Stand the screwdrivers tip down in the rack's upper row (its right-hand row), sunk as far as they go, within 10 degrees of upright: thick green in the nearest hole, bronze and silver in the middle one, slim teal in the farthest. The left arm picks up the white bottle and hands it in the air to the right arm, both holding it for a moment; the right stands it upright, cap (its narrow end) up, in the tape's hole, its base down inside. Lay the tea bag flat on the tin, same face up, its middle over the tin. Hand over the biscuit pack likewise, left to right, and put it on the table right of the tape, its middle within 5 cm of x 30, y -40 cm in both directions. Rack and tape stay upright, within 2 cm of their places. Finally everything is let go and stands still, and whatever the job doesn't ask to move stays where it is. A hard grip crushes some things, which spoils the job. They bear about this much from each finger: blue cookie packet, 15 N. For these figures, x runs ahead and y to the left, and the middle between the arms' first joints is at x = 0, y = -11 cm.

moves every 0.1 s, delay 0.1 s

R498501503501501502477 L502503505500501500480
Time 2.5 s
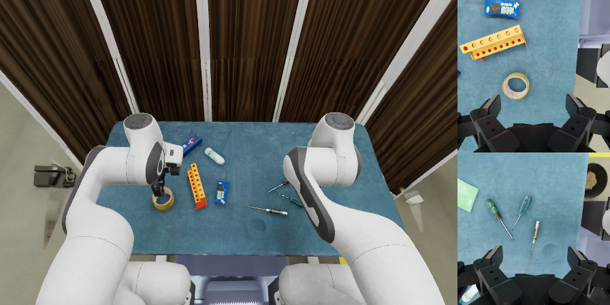C557 R567709351500600501499501400085e565627232 L444712351500600498499498400085e441627234

R495502505501502503477 L504506509500503500480
R489504512503503508481 L510513521500506500484
R484507518503505512490 L516520532500509500494
R484508518503505512500 L517521532499509500500
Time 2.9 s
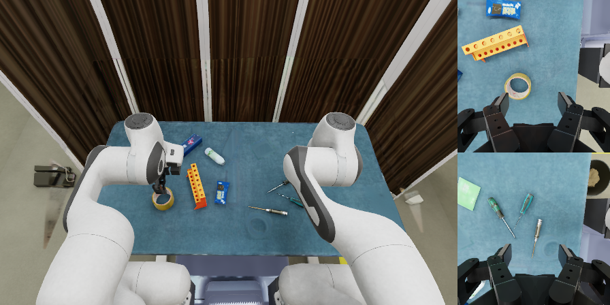C557 R565709353496600504497504400062e565627232 L445713354500600500496500400065e441626238

R483511520502506514500 L519525536498510500500
R480511522502506515500 L520526540498511500500
R478512524503506516500 L522527543499512500500
R483510519502505513500 L518522536499510500500
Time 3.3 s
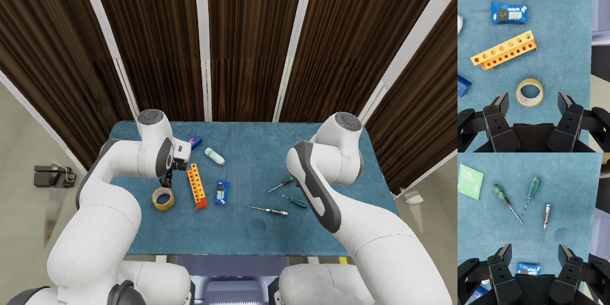C557 R560710359483598508490506401062e567626236 L449720364500600500488500401065e440622249

R483510520502504513500 L519523537499511499500
R482510521502504514500 L519524538499511499500
R479511523503505516500 L521526542499512499500
R484510519502503513500 L518523535499510499500
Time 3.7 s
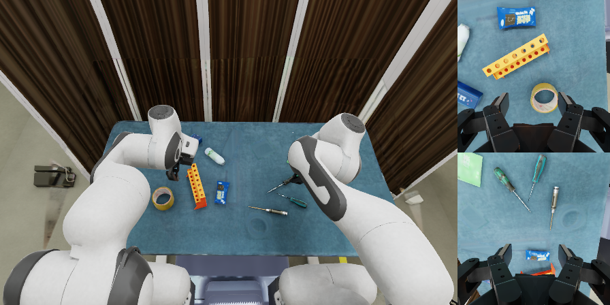C557 R554712365469594512483507402062e569624241 L454726374500600500477499403065e441619264

R484511520502503513500 L519524537499510500500
R483511521502503514500 L520525539499511500500
R480511524502504516500 L522527543500512500500
R484510520502503512500 L518523536500510500500
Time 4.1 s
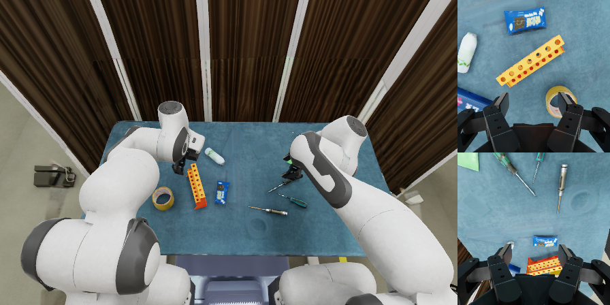C557 R550714369458590516478507403062e571622245 L458731382500600500470500405065e442619275

R485510521501503512500 L518525537499511500500
R483510523501503513500 L518526539499511500500
R481509526502504516500 L520527543500512500500
R485509523502503512500 L517524537500510500500
